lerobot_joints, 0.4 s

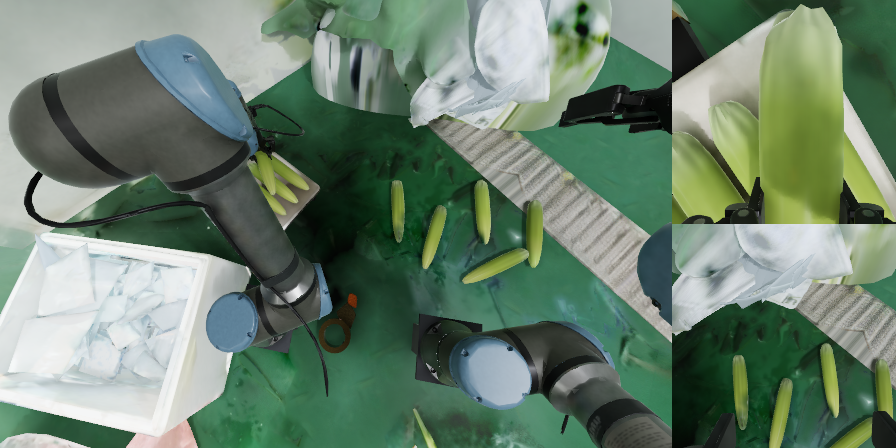R joints -72 -55 -110 -78 84 16, 377 -300 672, 48 2 -88, 1 -100 -2, 87. L joints -59 -120 -115 -36 92 3, 529 416 200, 1 2 -100, 47 -88 -1, 45. Camera 77 4 1003, 28 12 -95, 16 -98 -8
{"right_j1.pos": -72.1, "right_j2.pos": -54.6, "right_j3.pos": -110.4, "right_j4.pos": -78.1, "right_j5.pos": 83.9, "right_j6.pos": 15.8, "right_grip.pos": 100, "left_j1.pos": -59.3, "left_j2.pos": -119.6, "left_j3.pos": -114.7, "left_j4.pos": -35.7, "left_j5.pos": 91.6, "left_j6.pos": 2.6, "left_grip.pos": 52}

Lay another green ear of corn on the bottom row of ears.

{"right_j1.pos": -72.1, "right_j2.pos": -54.6, "right_j3.pos": -110.4, "right_j4.pos": -78.1, "right_j5.pos": 83.9, "right_j6.pos": 15.8, "right_grip.pos": 100, "left_j1.pos": -46.0, "left_j2.pos": -112.3, "left_j3.pos": -132.1, "left_j4.pos": -25.3, "left_j5.pos": 91.2, "left_j6.pos": -15.8, "left_grip.pos": 25}
